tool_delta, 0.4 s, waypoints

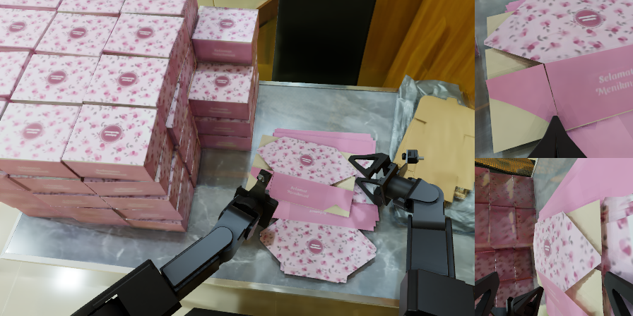R 252 765 361, -68 37 63, 36 92 -15, 99. L 25 808 323, 41 64 65, 85 0 -53, 0. Camera 834, -5 88 47, 100 6 0

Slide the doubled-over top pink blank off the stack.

R504510473500500500500 L500502502499501500500
